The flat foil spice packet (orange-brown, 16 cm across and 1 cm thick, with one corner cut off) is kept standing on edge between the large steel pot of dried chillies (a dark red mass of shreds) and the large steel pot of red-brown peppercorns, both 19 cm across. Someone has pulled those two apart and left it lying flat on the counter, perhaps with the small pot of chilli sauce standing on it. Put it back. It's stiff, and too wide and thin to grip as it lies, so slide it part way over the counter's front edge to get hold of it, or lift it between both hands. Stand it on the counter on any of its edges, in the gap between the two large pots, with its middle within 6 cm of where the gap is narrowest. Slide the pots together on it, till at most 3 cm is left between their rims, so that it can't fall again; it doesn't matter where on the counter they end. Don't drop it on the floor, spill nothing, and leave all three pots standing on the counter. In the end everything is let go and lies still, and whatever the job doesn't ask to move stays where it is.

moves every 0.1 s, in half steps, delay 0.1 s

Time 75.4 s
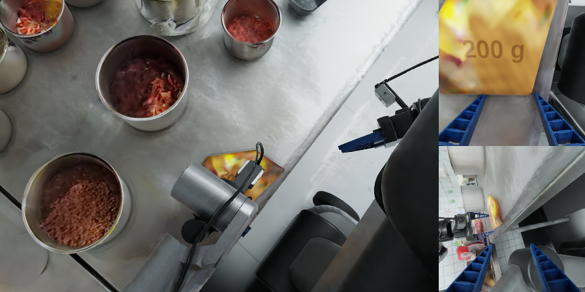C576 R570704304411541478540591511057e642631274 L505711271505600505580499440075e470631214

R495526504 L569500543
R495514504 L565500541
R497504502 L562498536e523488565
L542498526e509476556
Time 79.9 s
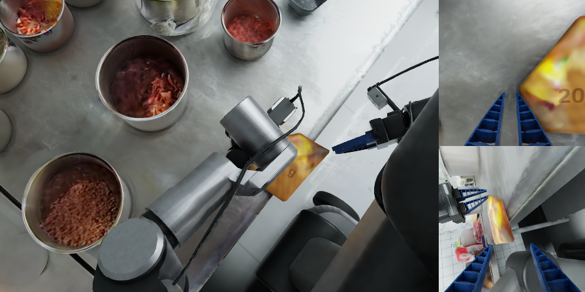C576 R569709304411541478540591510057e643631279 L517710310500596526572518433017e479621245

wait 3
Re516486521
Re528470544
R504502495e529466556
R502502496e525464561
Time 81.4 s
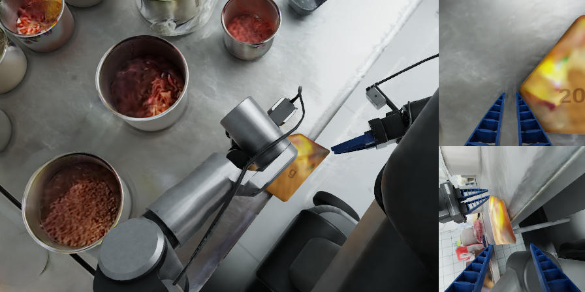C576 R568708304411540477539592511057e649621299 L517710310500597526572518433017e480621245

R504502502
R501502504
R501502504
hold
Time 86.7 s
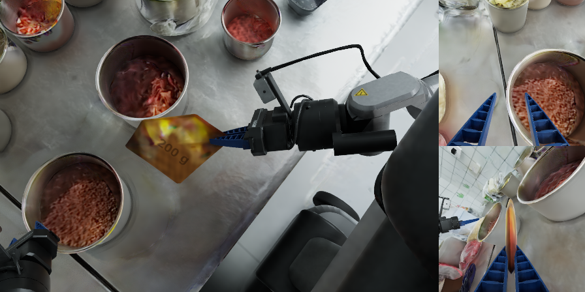C576 R495672302405531499522571567007e622635323 L413675258459577549577500564044e463595167

R403450500540508493493
R412444496540506490493
R420444490536504485493
R428434487538502481493
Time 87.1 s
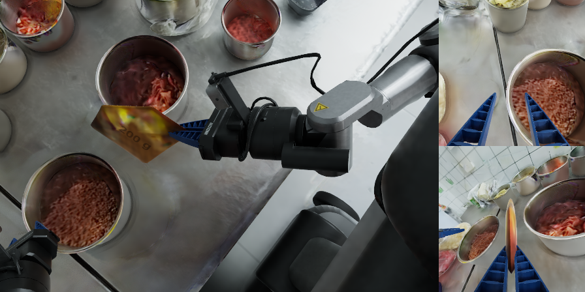C576 R477665303409538515533546583007e596641328 L413675258459577549577500564044e463595167

R434428485542502479493
R440426483541502482493
R446428485542504483493
R462448489532504489493
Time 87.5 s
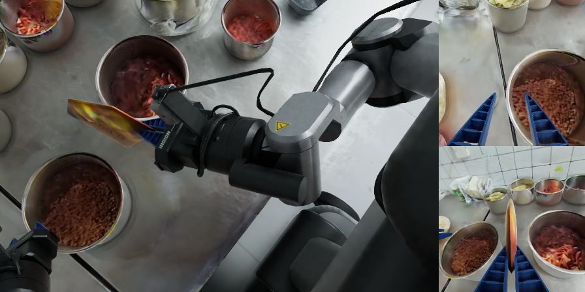C576 R465652301417546530540513591007e567639325 L413675258459577549577500564044e463595167

R473462490519504496493
R487484500510504497493
R494492499
hold
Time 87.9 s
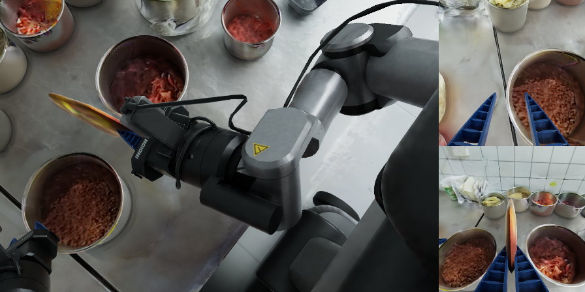C576 R461646300419545537542501591007e555635320 L413675258459577549577500564044e463595167

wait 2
R501514504498500494493 L498516504
R500530507496500488493 L496530505
R500558517490502480493 L495546506500500500495
R501582522486502471493 L494554505500500500495
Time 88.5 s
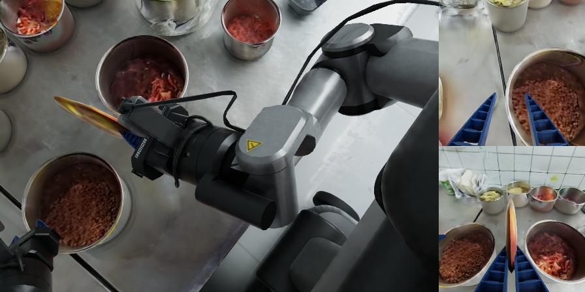C576 R461651301422551536542500591007e555636320 L412678259459576550577500564044e463598168

R502586526486502468493 L496548505499500498494
R502580526486502471493 L498540504
R503558520490502480493 L498522504500500500461
R502542516494502489493e500490513 L500508500500500500463
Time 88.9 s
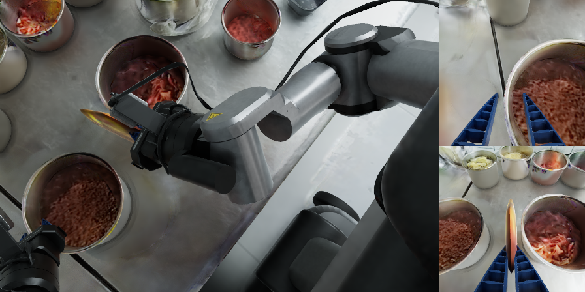C576 R462668305436570530542500591007e556636321 L411687260459577549577500564030e463604171

R504534512e505492516 L500504497500500500478
R507530520 L502504499500500500493
R506530515 L502504499500500500493
R508530514 L502506499500500500494
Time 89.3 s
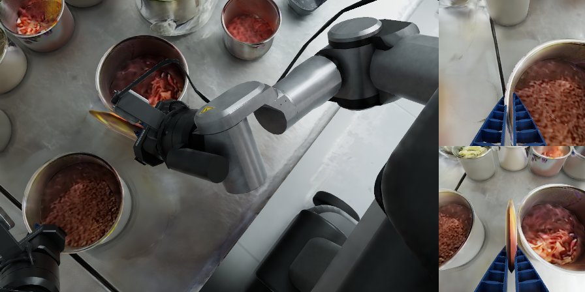C576 R462675307438573529542500591007e557635323 L411687260459576549577500564008e463605171

R504516509 L505504506
R504506505 L511504514
L518504527
L524504539
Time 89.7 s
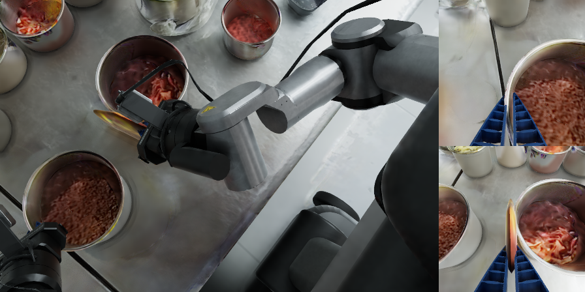C576 R463678309438573529543500591007e559636323 L411687261458576549577501564008e463606172

L527504547e501536522
L527504547e502538523
L528504544
L500500500
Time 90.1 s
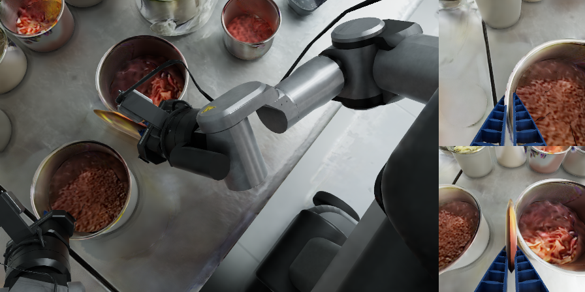C576 R463678309438573529543500590007e559636323 L414687268457577548576503565009e462609175

L500500500500500500493
L480502483492494506493
L497502502
hold
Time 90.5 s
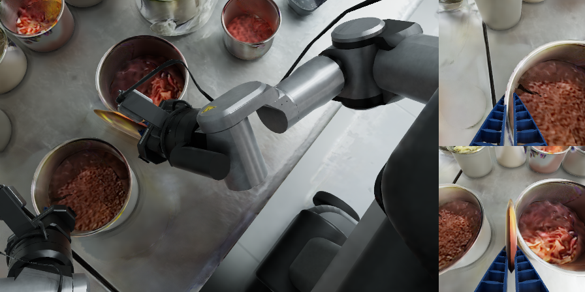C576 R463678309438573529543500590007e559636323 L414687268457577548576503565009e462610176

hold
hold
L502502503
L504502505
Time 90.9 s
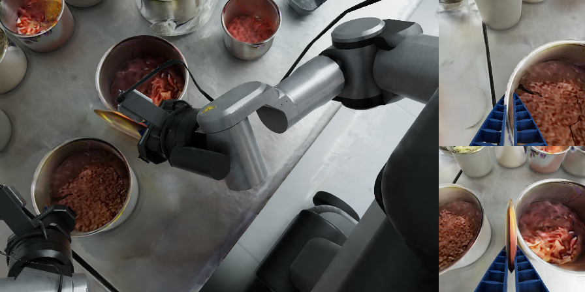C576 R463678309438573529543500590007e559636323 L414687268457577548576503565009e462610176

L505502504502500499492
L506502505
L509502506
L510502507
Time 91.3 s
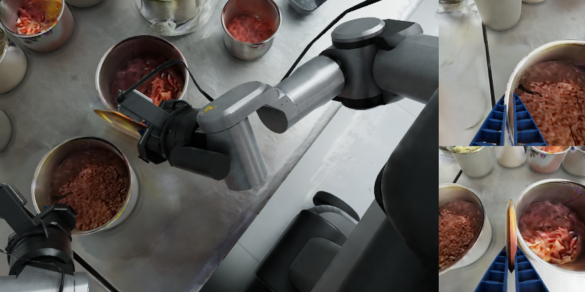C576 R463678309438573529543500590007e559636323 L414687269456576548576503565009e462610176

L512502509
L512502509500502497493
L512502509e506516501
L509502508e507518500
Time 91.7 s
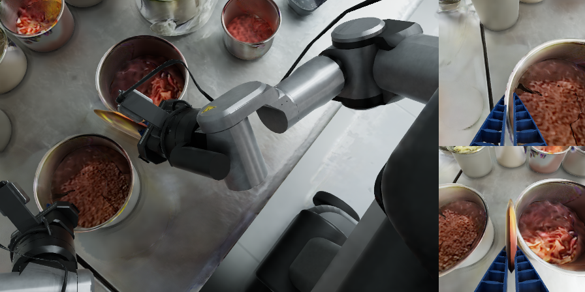C576 R463678309438573529543500590007e559636323 L415687270457577548576503564008e462611177

L508502507
L506502505
L507502502
L506502501
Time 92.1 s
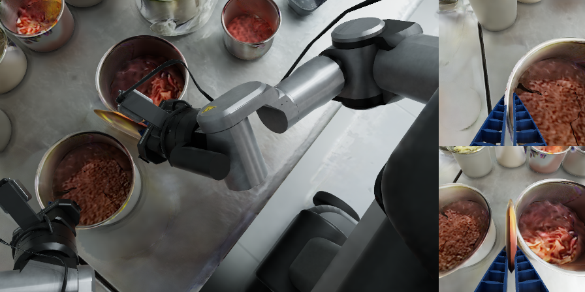C576 R463678309438573529543500590007e559636323 L416687271457577548576502564008e463613177

L504502502
L504502502
L504502502
L504502502
L504502502
L503502500
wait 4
L506502505
L512502509
L513500510
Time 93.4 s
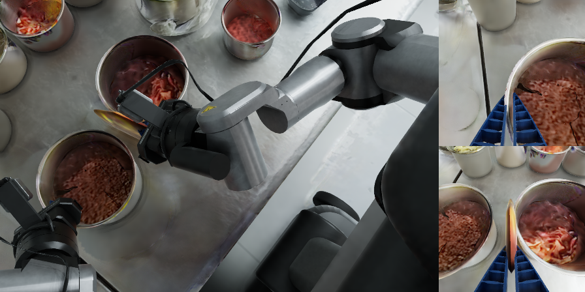C576 R463678309438573529543500590007e559636323 L417687272457577548576502565008e463614178

L511500512
L507500510
L507500510
L509500508e507516502
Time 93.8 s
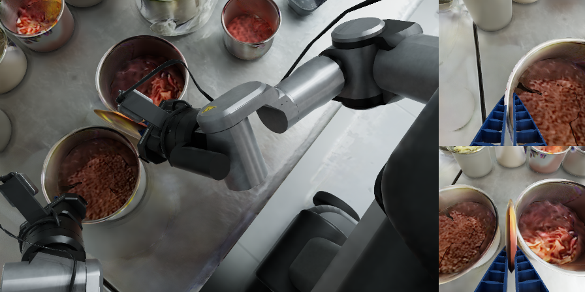C576 R463678309438573529543500590007e559636323 L419687274458577548576501565008e463615179

L509500508e507518502
L506500508
hold
L502500503
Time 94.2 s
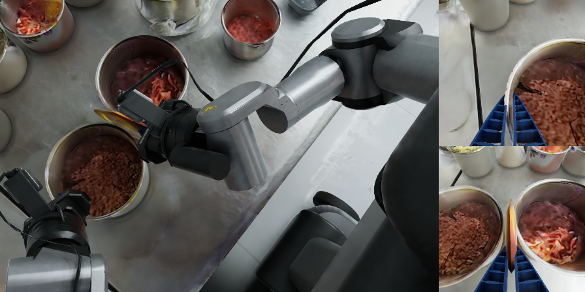C576 R463678309438573529543500590007e559636323 L420687275458577549577501564008e464617180

L504500505
L505500506
L505500506
L506500505
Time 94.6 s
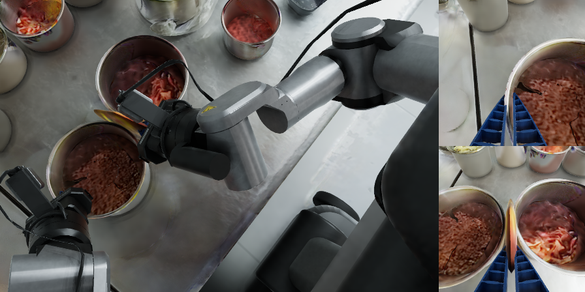C576 R463678309438573529543500590007e559636323 L421687276458577548576501564008e464618180

L506500505e507514502
L505500506e507516502
L504500505
L504500505
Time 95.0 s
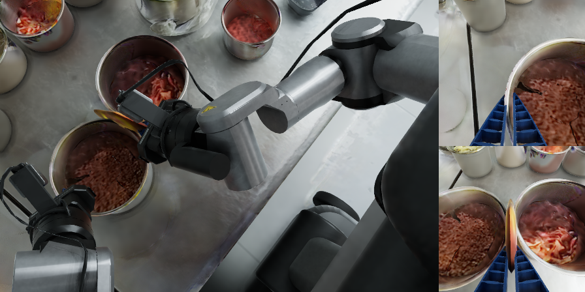C576 R463678309438573529543500590007e559636323 L422687277458577548577501564008e465620181

hold
hold
hold
hold
R500500500500500500514 L499500498502500499524
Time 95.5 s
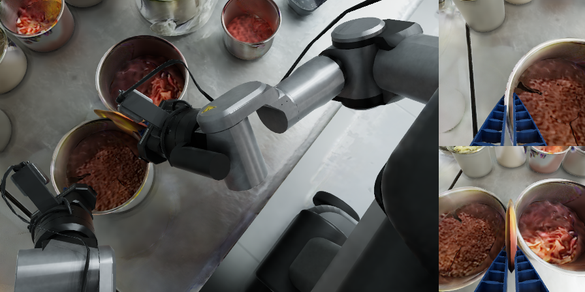C576 R463678309438573529543500590007e559636323 L423687278458577549577501564008e465620181

R500500500500500500511 L499500498502500499524
R502498499500500500507 L493496498498498501517
L492490499
R512490496 L499474498
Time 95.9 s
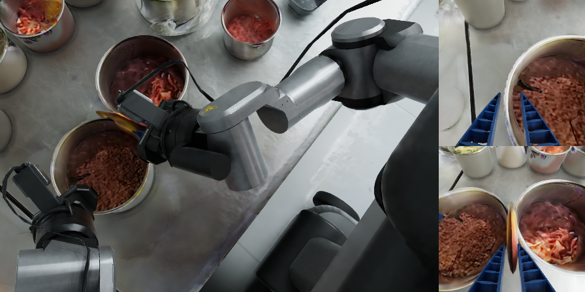C576 R463677308438573529542500591018e559636323 L423688277459577548576501565030e465620181

R521480492 L506462491
R528464487500500500512 L511444482501500502510
R534454485500500500512 L518436474501500502510e505480464
R522452486498500501521 L519442471501500502521e508484464
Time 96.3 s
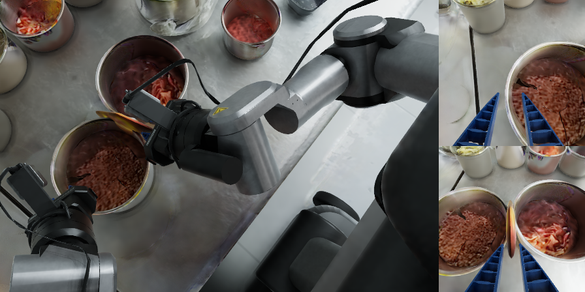C576 R468672307438573530543499590026e559635324 L426679275458577548576501564037e464616178

R511452492498500501516 L518454474502500499517
R505458496500500500521e482478513 L511468482500500500514
R499462496500498500514e480476513 L506478488500498500507
R498472501501498502511 L502490493
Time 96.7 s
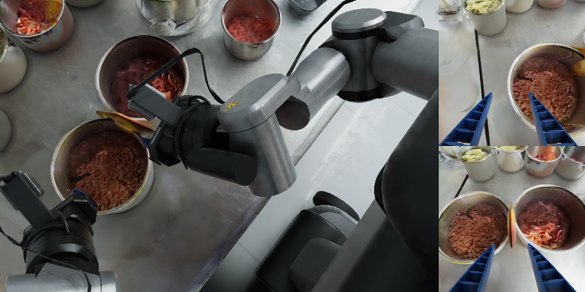C576 R471664305438573529543500590053e557633326 L429671271458577549577501564058e465613173

R498482501501500502505 L498496497e508512497
R500492500 Le507514500
R499496498
L497496500
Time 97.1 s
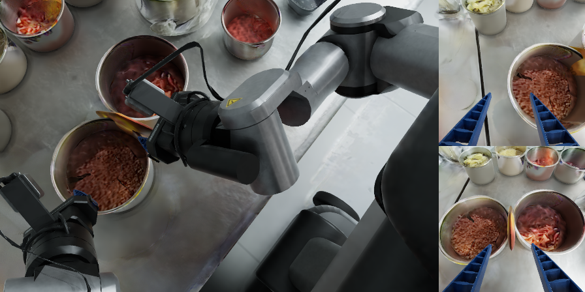C576 R470661306438573530543500590060e556631326 L430670270458577548576501565060e466614172

hold
hold
hold
hold
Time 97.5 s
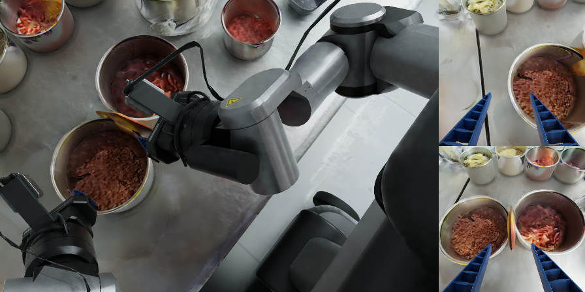C576 R470661305438573530543500590060e556631326 L429670270458577548576501565060e466614172

hold
hold
hold
hold
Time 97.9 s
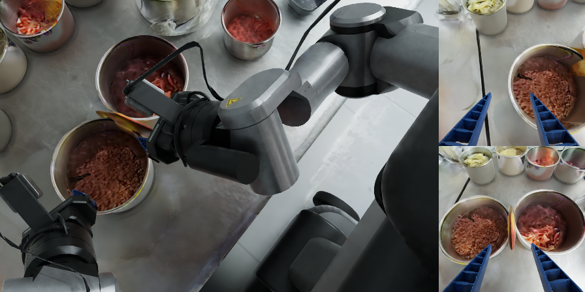C576 R470661305438573530543500590060e556631326 L429670270458577548576501565060e465614172

hold
hold
hold
hold
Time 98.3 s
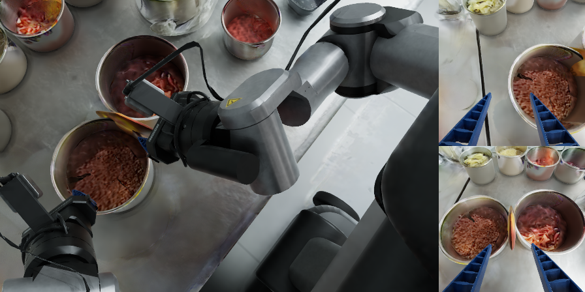C576 R470661305438573530543500590060e556631326 L429670270458577548576501565060e465614172

done
